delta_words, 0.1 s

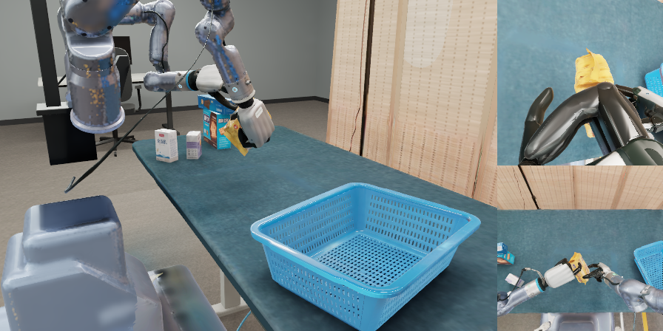R -14 239 1049, -27 25 93, 72 69 3, 68, tips -23 85 128, -34 140 136, -34 78 85, -46 79 69, -62 78 62. L -21 181 1123, 56 82 -10, 43 -39 -81, 74, tips 25 85 127, 39 145 134, 37 79 83, 48 81 66, 63 82 57. Camera 414, 0 30 95, 100 0 0

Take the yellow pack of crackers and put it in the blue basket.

R right 29 up 10 near 57 tipnear 6 cw 3 tipright 2 close 16t500500500 L left 15 up 16 away 34 tipnear 2 ccw 8 tipleft 3 open 6t500500500
